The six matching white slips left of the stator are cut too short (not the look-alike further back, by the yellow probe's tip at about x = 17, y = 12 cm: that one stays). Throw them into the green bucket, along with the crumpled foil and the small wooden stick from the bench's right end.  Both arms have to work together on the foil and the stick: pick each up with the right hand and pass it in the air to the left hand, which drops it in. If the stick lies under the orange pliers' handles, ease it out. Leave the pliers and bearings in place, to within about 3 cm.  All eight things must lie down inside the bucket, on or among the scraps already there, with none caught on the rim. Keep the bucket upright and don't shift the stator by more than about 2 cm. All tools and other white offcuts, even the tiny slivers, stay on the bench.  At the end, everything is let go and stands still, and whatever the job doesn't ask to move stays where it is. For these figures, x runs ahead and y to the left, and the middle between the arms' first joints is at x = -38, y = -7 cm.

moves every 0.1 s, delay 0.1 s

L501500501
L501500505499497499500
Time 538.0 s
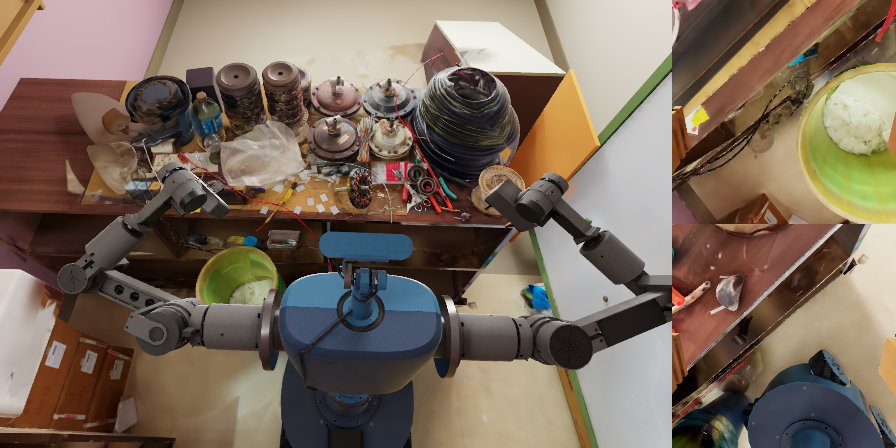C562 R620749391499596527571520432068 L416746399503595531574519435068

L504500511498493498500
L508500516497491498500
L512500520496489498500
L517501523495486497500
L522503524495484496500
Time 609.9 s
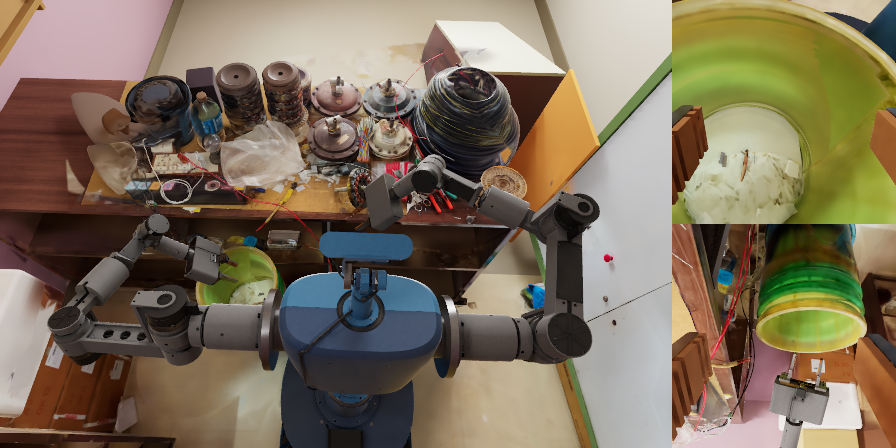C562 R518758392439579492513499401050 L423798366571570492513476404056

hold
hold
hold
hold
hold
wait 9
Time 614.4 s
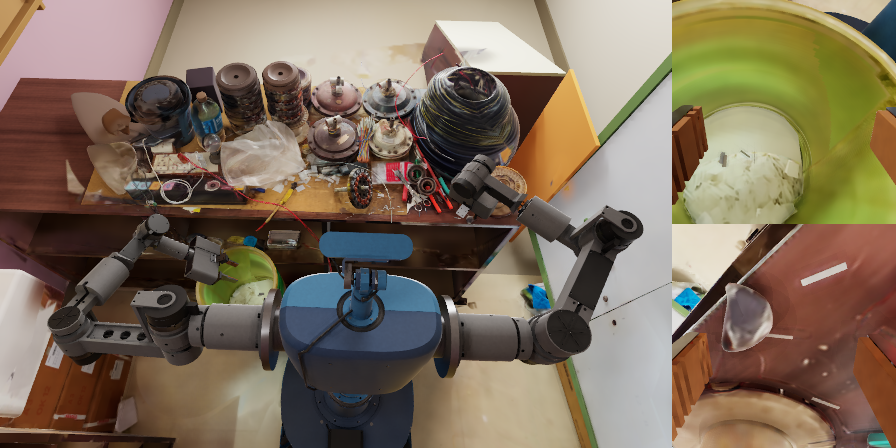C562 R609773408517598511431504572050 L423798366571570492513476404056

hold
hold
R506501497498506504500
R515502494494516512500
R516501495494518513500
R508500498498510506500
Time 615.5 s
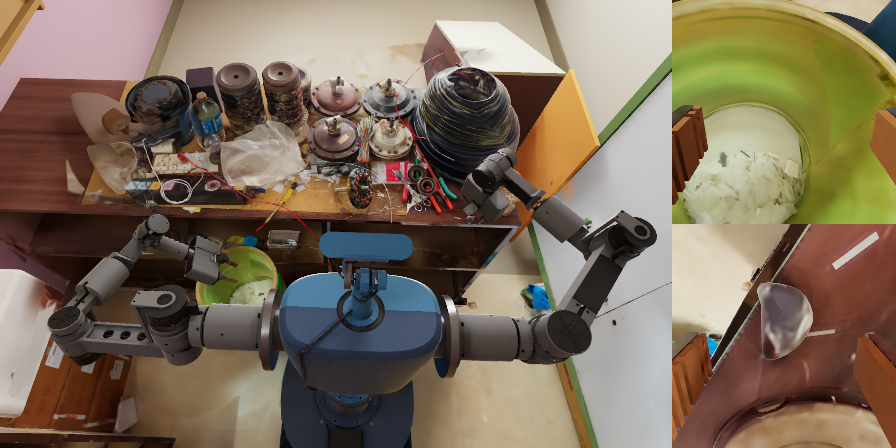C562 R614774406505600503446500584050 L423798366571570492513476404056

R499508499499495503492
R499510499499495503500
R499510499499495503500
R499509499500497502500
R500508500
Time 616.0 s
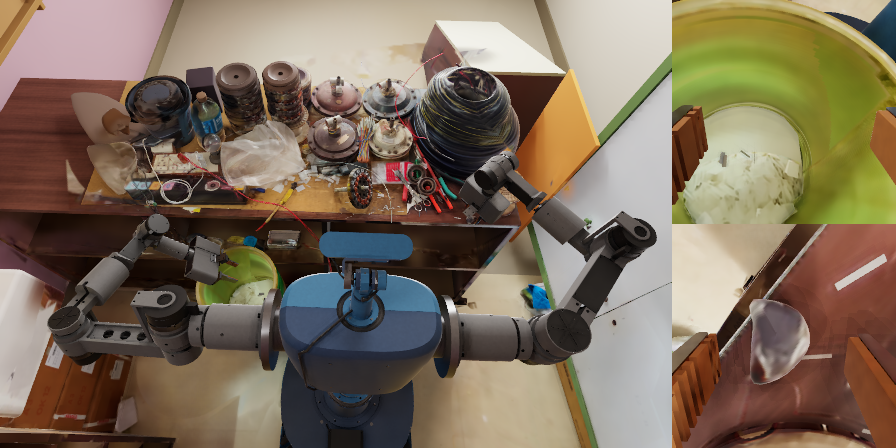C562 R613778406500600502439498579044 L423798366571570492513476404056

R500507500
R500507500
R500507500
R500507500
R500504500500500500468
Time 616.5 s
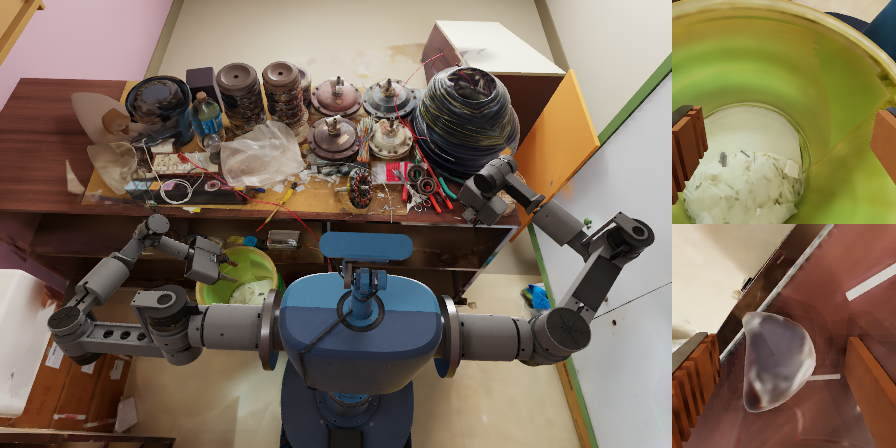C562 R612782406499600502439498579043 L423798366571570492513476404056

R500501500500500500468
R499500500500500500489
R500500500500500500492
R500500500500500500492
R500500499500500500492
R500494500
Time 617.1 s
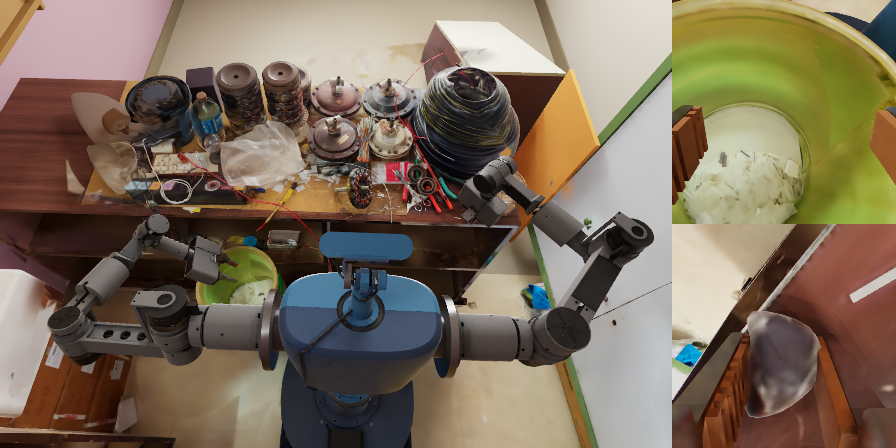C562 R612782406499600502439498579020 L423798366571570492513476404056

R500488500
R500486500
R500486500
R500486500
R500486500
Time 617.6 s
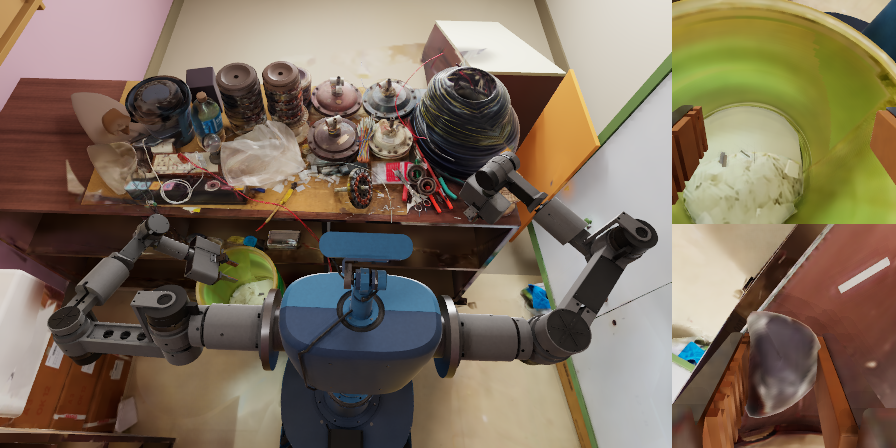C562 R613776406499600502439498579020 L423798366571570492513476404056

R500492500
R500497500
hold
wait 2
R489501500500497502490
R459503500500491509490
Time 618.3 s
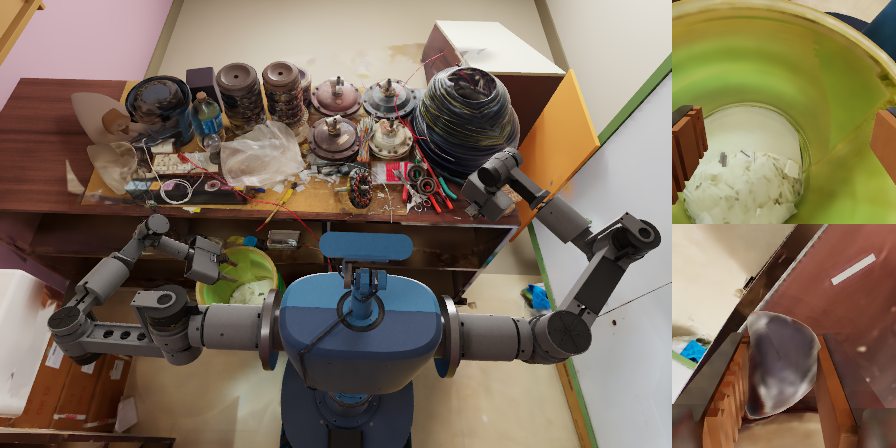C562 R611774406498600502437497578020 L423798366571570492513476404056

R421504496501483518490
R390500488501476525490
R369491476501474531490
R359480464501475535490
R362469454501477535490
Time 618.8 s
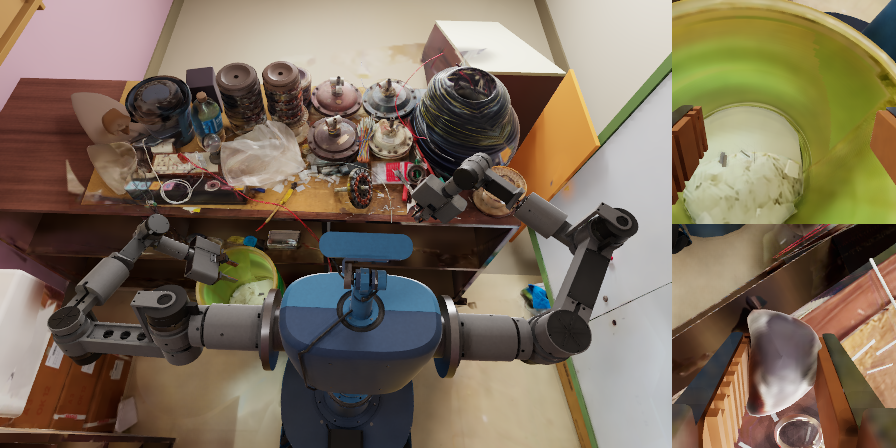C562 R552770399451587496422458546020 L423798366571570492513476404056

R374461448501481534490
R392457449500486531490
R415459456499490526490
R440467466499494519490
R466481480499498511490
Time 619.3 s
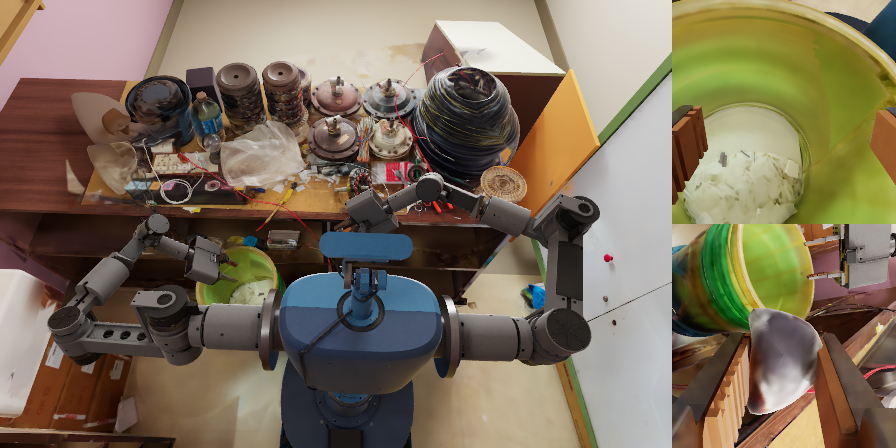C562 R499750378416552482445421527020 L423798366571570492513476404056

R488493492499499504490
R498499499
hold
hold
hold
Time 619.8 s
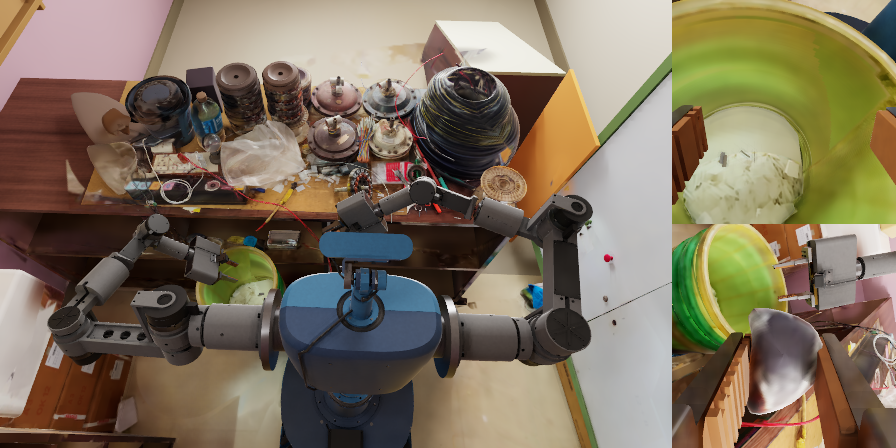C562 R496748376415549481448419527020 L423798366571570492513476404056

L517491510501499497500
L562466534504497489500
L610433549505497479500
L635405539502498474500
L581439516501500485500
L572440499498502486500
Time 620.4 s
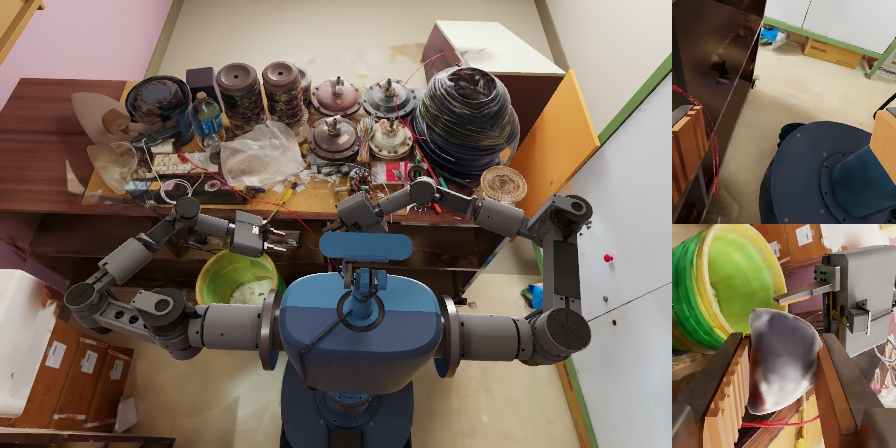C562 R496748376415549481448419527020 L469768380589546497510474404056

L586425491494502483500
L566442485496504487500
L525478492498502496500
L504497498
L500500500
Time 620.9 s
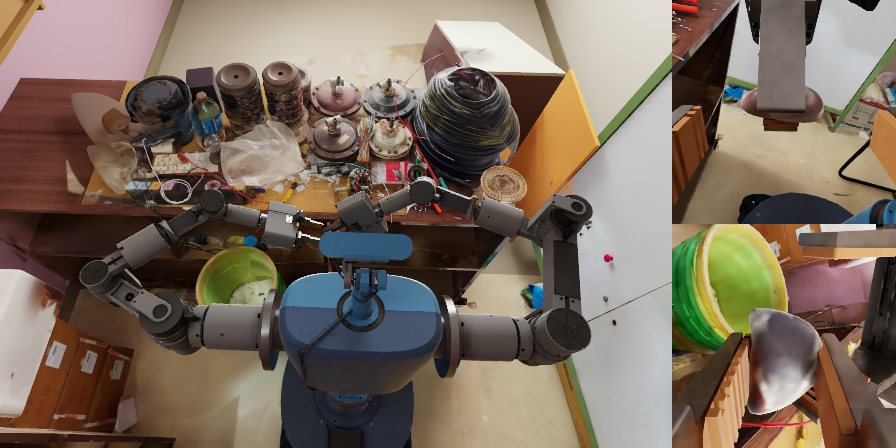C562 R496748376415549481448419527020 L493746376595531492503466406056

hold
hold
L507503501
L520507503
L522507502
L511503500
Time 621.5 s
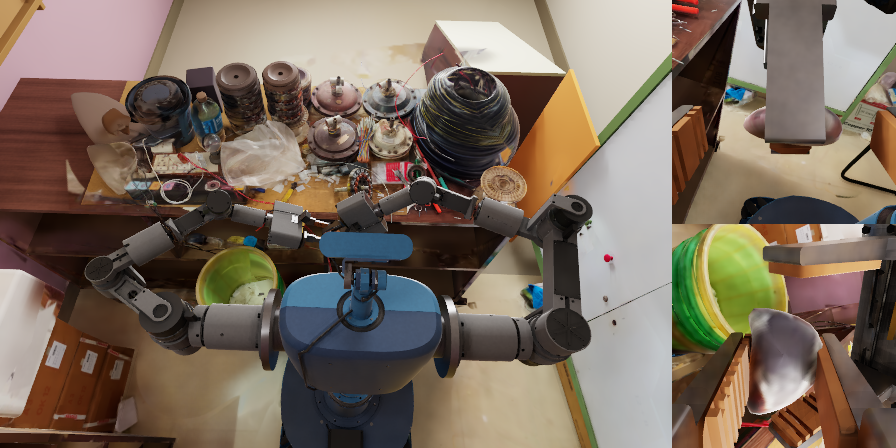C562 R496748376415549481448419527020 L499748376595531492503466406056

L502500500
hold
hold
hold
L500500500500500500465
L501500500500500500465
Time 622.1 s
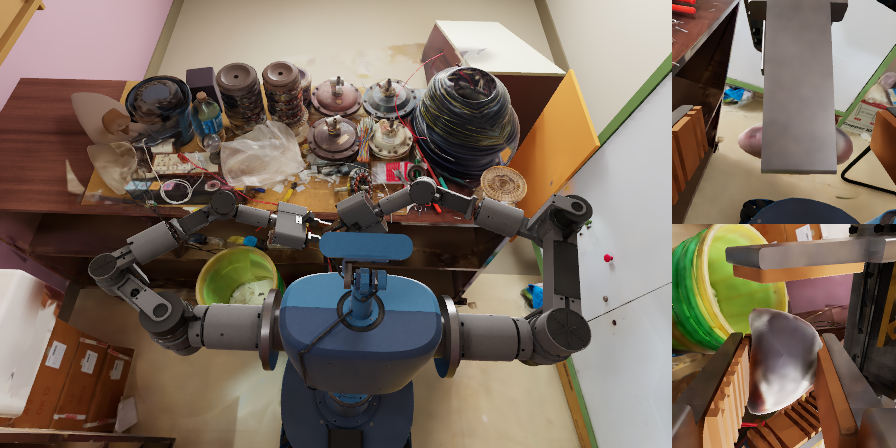C562 R496748376415549481448419527020 L500748376595531492503466406034

L501500499500500499488
L500500500501500500491
L500500501501500500491
L500500500500500500491
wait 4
R500499500500500500531
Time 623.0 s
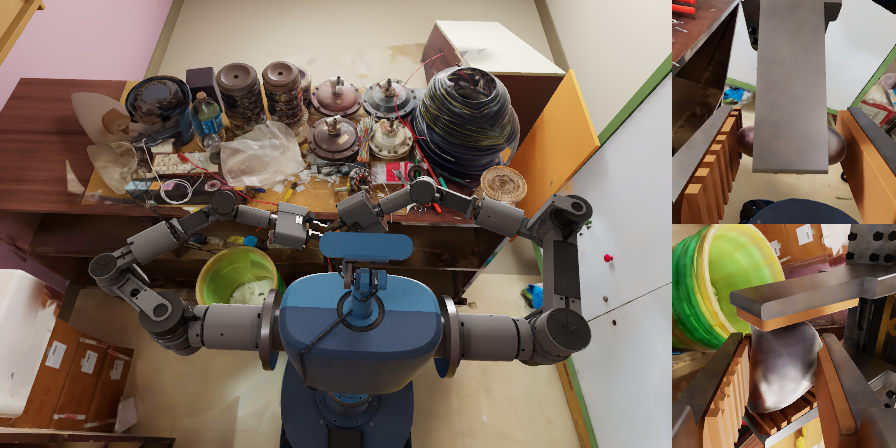C562 R496748377415549481448419527020 L500748376595531492503466406031

R500499500500500500531
R500499500501500500512
hold
hold
hold
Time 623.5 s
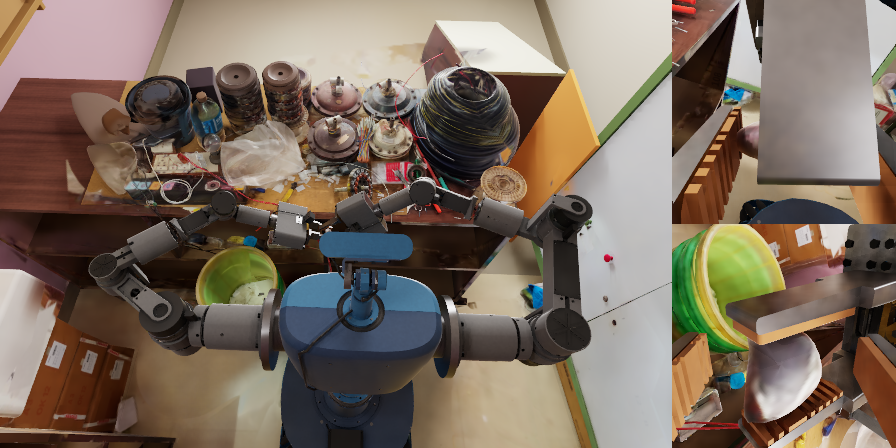C562 R495748376415548481448419527050 L500748376595531492503466406031

L492508502502500502490
L469530505506501507490
L438556505509502514490
L410576499509503521490
L390585486507505526490
L381582471503507528490
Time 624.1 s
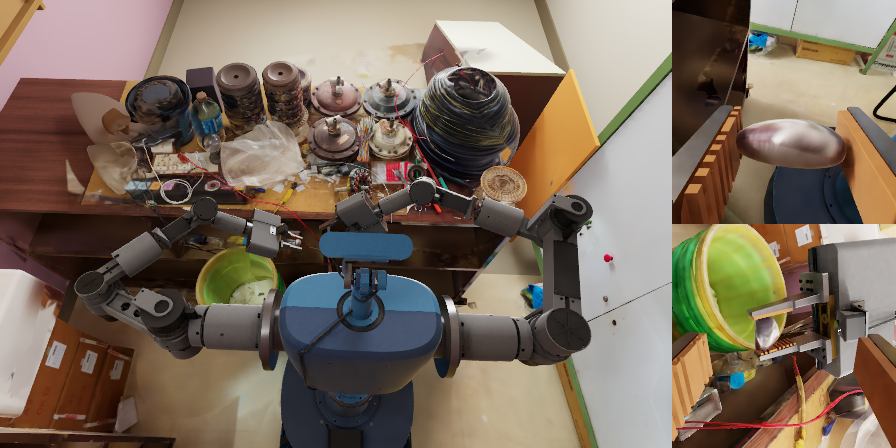C562 R495748376415548481448419527050 L464779376581558493503483401031

L385569459499508526490
L404549457497507520490
L439527469496504512490
L477509487498501505490
L496501497
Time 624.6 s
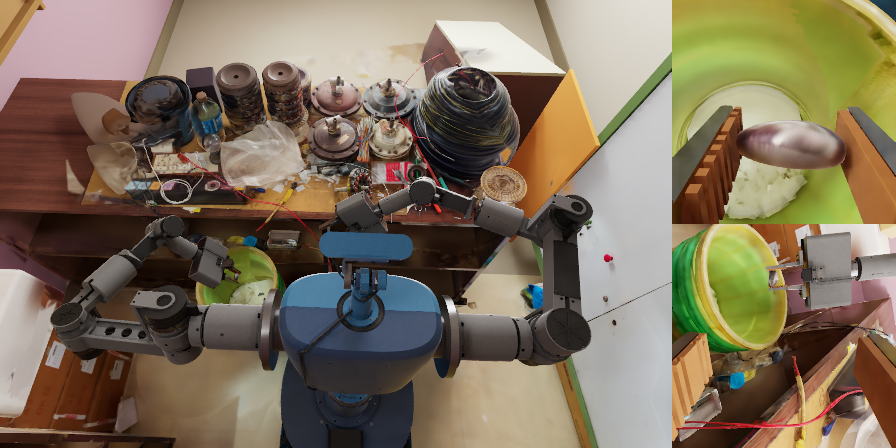C562 R495748376415548481448419527050 L423802362559579484498482402031

hold
hold
hold
hold
L500500500500500500518
L500499500500500500518
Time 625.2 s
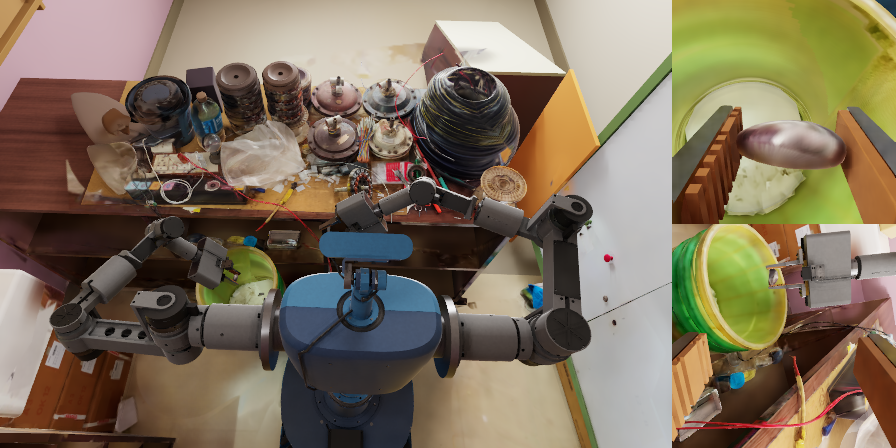C562 R495748376415548481448419527050 L423802361559579484498482402042

L500499500500500500506
hold
hold
hold
hold
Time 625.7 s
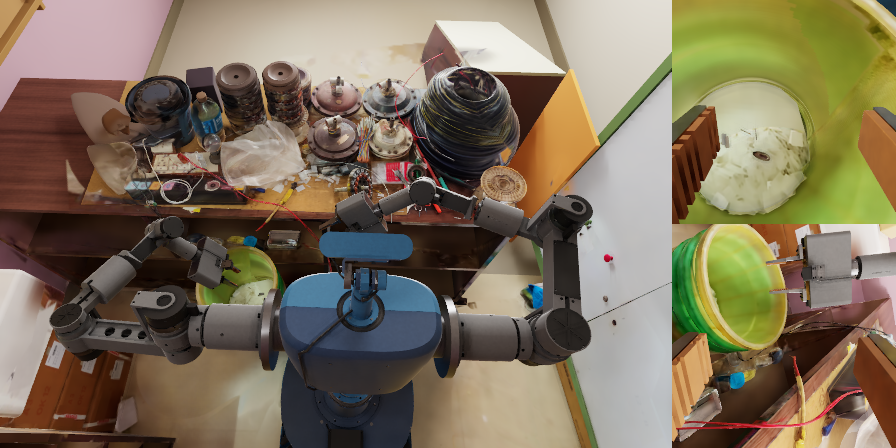C562 R495748376415548481448419527050 L423801362559579485498482402048

R511503503502499498500
R539510512508498491500
R570516524515497484500
R587516530517498481500
R584512527515500482500
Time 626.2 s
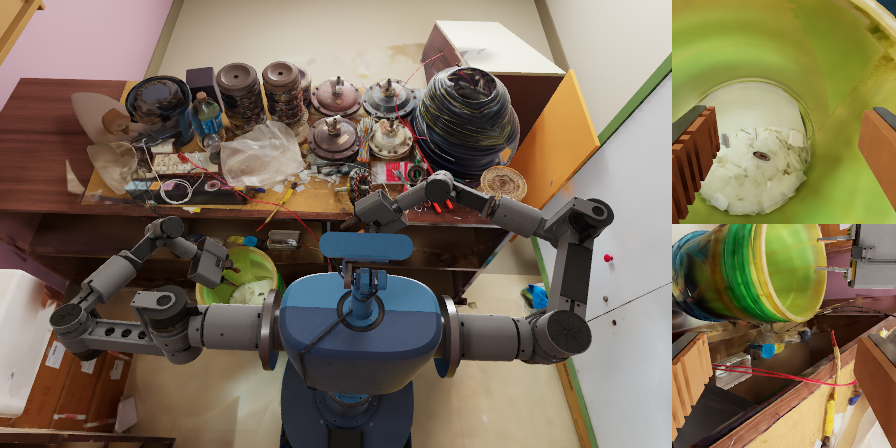C562 R521754383428568488431428511050 L423801362559579485498482402048

R558506518510501487500
R524502508504500495500
R505500502
hold
hold
